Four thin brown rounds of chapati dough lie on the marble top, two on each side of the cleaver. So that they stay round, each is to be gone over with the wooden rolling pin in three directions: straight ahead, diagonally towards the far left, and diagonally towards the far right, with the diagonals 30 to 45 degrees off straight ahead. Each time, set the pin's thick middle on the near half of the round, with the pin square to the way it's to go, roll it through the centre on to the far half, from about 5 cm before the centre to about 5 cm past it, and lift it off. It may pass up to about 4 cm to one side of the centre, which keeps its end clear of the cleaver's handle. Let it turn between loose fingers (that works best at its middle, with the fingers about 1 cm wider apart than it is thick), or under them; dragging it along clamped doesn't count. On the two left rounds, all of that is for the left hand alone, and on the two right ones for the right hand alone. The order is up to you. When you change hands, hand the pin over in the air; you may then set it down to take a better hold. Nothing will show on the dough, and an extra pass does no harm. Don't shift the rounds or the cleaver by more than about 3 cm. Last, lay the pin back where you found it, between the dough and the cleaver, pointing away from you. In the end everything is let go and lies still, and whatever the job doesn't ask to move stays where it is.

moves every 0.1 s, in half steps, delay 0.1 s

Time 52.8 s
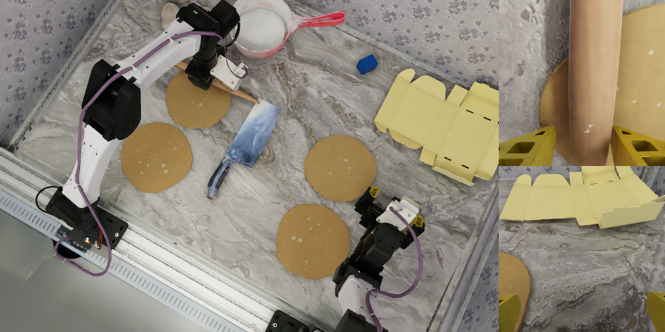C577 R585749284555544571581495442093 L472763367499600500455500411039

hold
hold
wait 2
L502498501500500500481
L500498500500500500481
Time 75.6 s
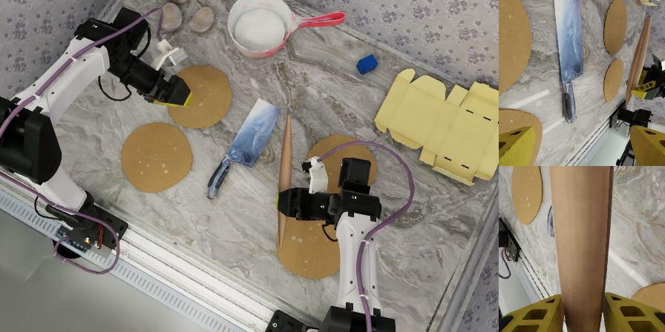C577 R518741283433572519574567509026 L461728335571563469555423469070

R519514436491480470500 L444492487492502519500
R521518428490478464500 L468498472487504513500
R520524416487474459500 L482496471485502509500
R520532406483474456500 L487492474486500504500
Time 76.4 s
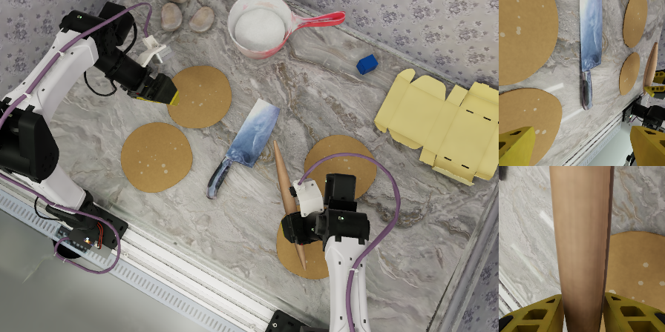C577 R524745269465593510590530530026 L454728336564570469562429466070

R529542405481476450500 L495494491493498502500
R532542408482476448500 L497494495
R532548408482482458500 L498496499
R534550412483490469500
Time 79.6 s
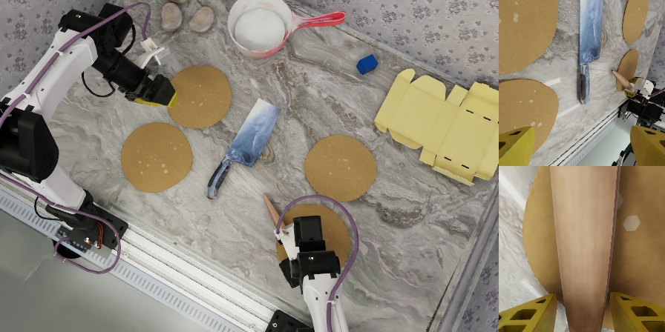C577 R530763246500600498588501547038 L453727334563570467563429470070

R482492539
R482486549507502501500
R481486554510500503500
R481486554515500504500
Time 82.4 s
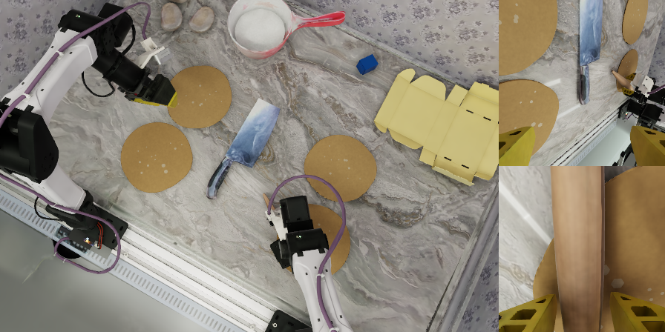C577 R525762257500600500589500546038 L453727334563570467563429469070

R501500496
hold
hold
hold
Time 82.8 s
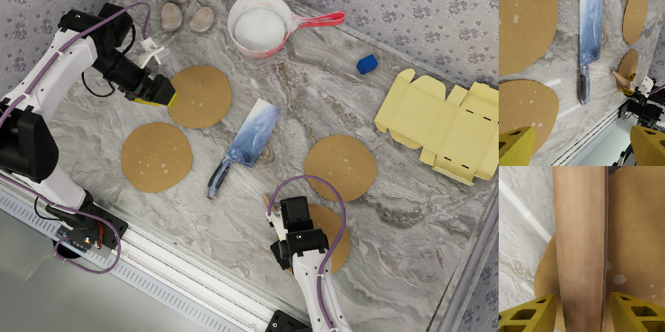C577 R525762256500600499589500546038 L453727334563570467563429469070

hold
R504500508500496500500
R506500512500492500500
R524500521500492500500
R542502528498494499500
R564506532496496499500
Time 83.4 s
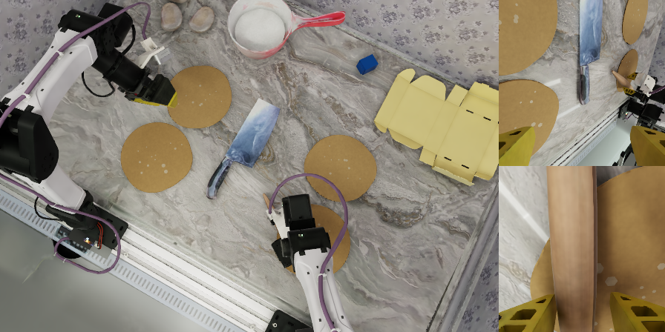C577 R526761258500600501588500547038 L453727334563570467563429469070

R573508537497494498500
R554508525497490498500
R550510524497488498500
R545510523497488498500
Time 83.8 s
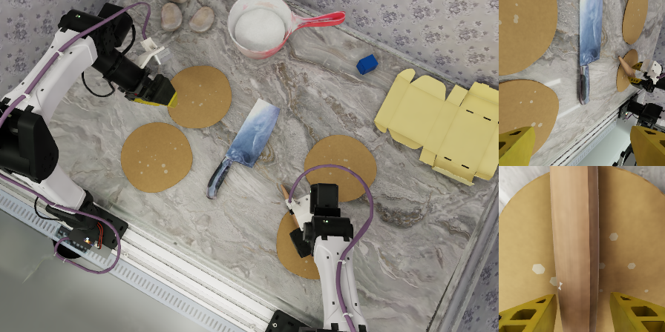C577 R536761264499600500589501546038 L453727334563570467563429469070

R551510525498492496500
R544510519498492496500
R536510516498494496500
R532510515498494496500
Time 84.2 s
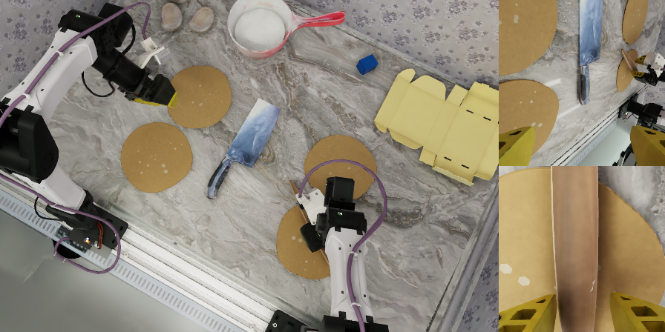C577 R541761266498600500589502546038 L453727334563570467563429469070

R532512515
R530512513498498496500
R529512512
R527512511
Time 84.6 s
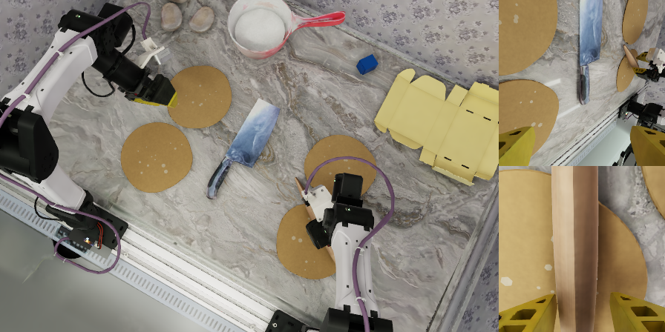C577 R545760268498600500588502547038 L453727334563570467563429469070

R529512512497500495500
R524512511
R519512508
R516512502497498495500
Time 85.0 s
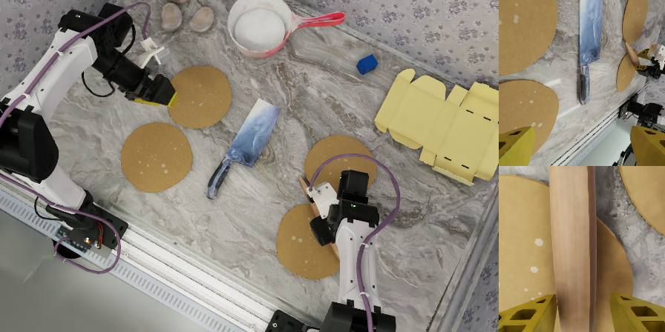C577 R547760270497600500589502546038 L453727334563570467563429469070

R516512500497498495500
R514512501497498495500
R514512501497498495500
R513510500
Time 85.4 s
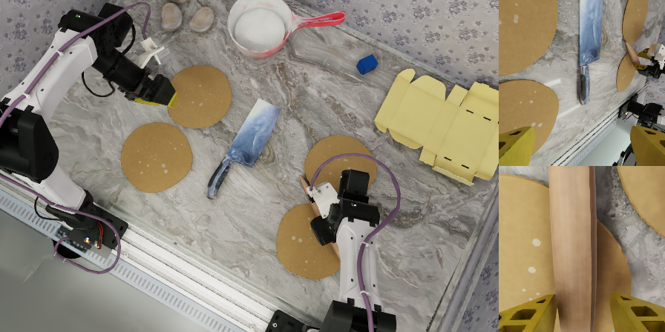C577 R547761270498600500589502546038 L453727334563570467563429469070

R510506503
R506502505
R505502507
R503502505
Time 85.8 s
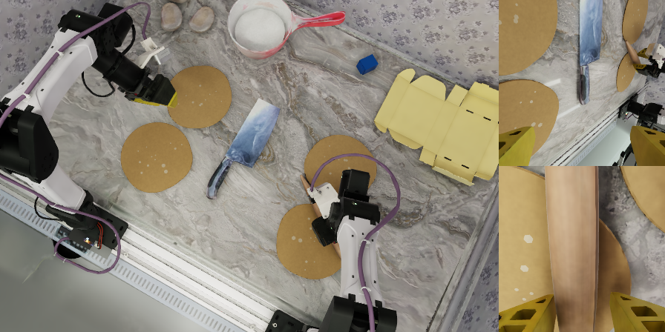C577 R548762269499600498589502546038 L453727334563570467563429469070

R502500507
R499500507
R499500507
R499500507
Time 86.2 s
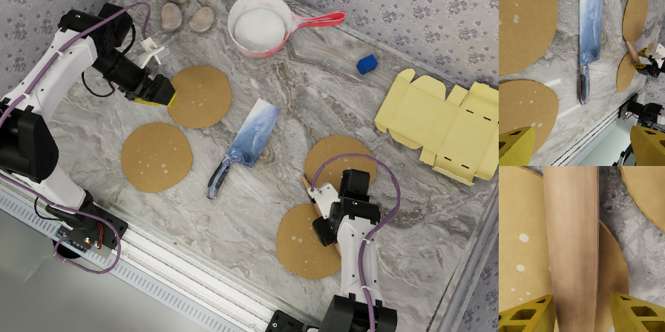C577 R549762269500600497589501546038 L453727334563570467563429469070

R499500504
R499500504
hold
hold
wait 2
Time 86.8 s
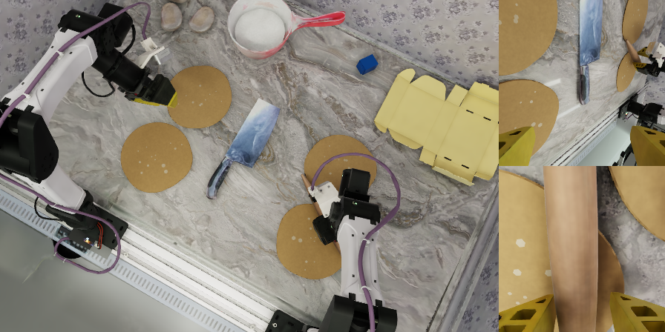C577 R549762270500600499589500546038 L453727334563570467563429469070

R497500495
R497500495
R497500495
R497500495499500502482
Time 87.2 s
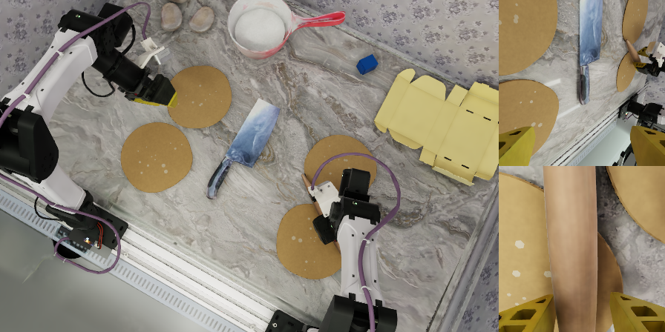C577 R549762271500600500589500546038 L453727334563570467563429469070

R498500496499500502482
R498500496499500502490
R499500494499500502493
R499500494497500500493
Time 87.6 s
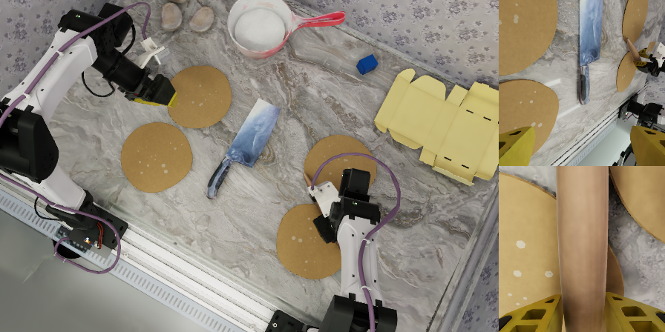C577 R549762271500600500589500546028 L453727334563570467563429469070

R499500494497500500493
R490480484497486500490
R477458471497472500490
R462454455497460500490
R449452442500450500504
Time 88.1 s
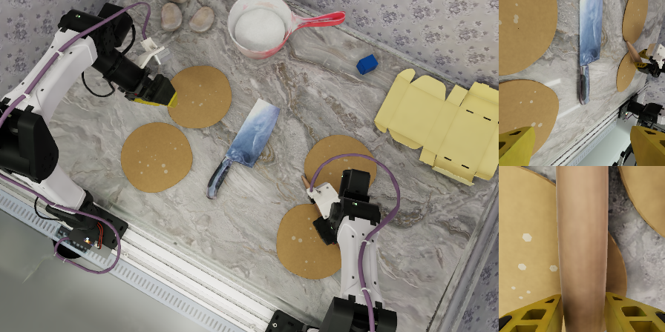C577 R548760269500600499586501551028 L453727334563570467563429469070

R440472430497446500500
R437494415492444501490
R443508417490448500490
R452510429493454499490
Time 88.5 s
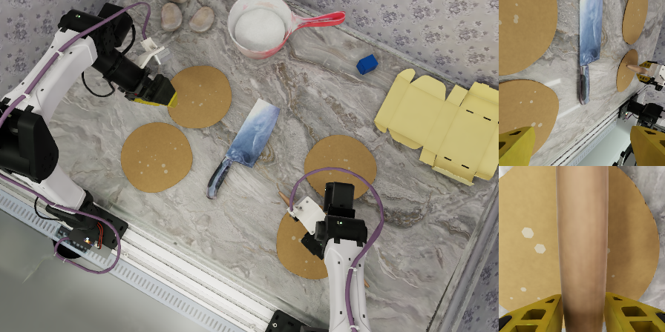C577 R540755262500600502571499571028 L453727334563570467563429469070

R462510442496460499504
R470514454496468499500
R477518461496474499490
R482518471497480500490
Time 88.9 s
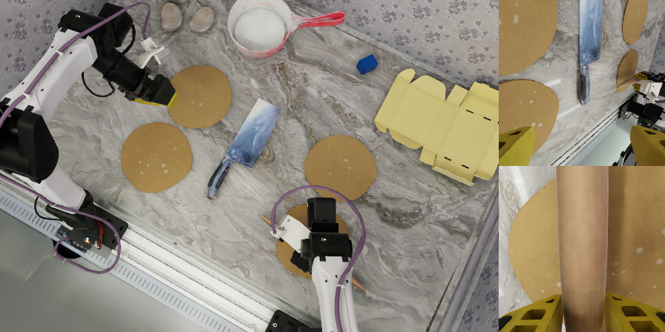C577 R534757255500600499556500583028 L453727334563570467563429469070

R486516476500482500490
R487514484503484500504
R486514489506484499500
R486514492506486499490
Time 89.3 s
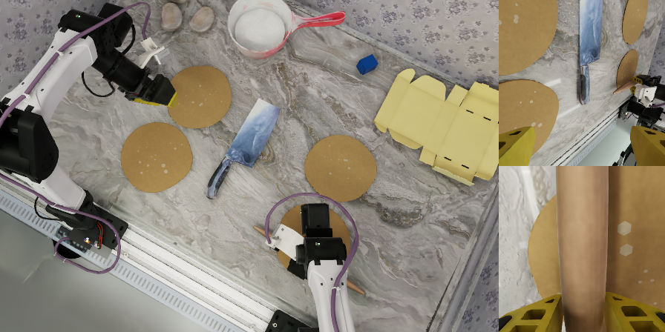C577 R532760251500600496551503586028 L453727334563570467563429469070

R489512494507486501490
R492508497507490501490
R494504501507492501504
R494502501506494499500
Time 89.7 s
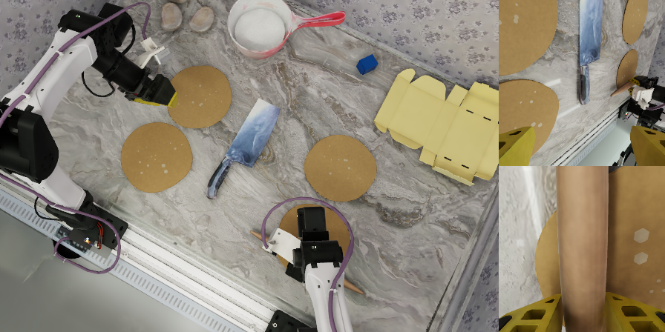C577 R531761249500600496547503588028 L453727334563570467563429469070

R494502501506494499490
R496502499504494501490
hold
R497500500503498500504
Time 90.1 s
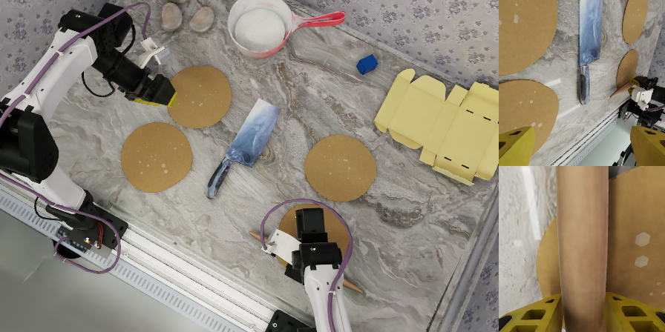C577 R531761249500600498546502589028 L453727334563570467563429469070

hold
R500500500500500500490
hold
hold
